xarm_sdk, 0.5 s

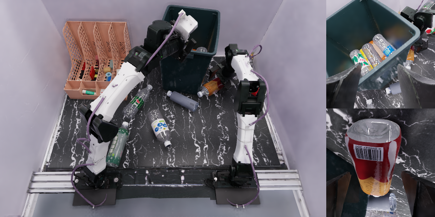R 512 -287 60, 20 2 -98, -82 -55 -18, 88. L 435 -68 407, 71 -66 -24, -70 -67 -25, 64. Camera -178 13 947, 51 0 -86, 0 -100 0
right.set_servo_cartesian([511.6, -287.5, 59.8, -169.5, -5.5, -57.1])
right.set_gripper_position(848)
left.set_servo_cartesian([435.4, -67.8, 407.5, -133.6, -69.8, -91.1])
left.set_gripper_position(614)

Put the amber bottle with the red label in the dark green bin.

right.set_servo_cartesian([527.4, -293.9, 33.8, -167.4, -7.7, -58.0])
right.set_gripper_position(850)
left.set_servo_cartesian([310.4, -40.4, 289.3, -144.8, -24.3, -108.9])
left.set_gripper_position(594)
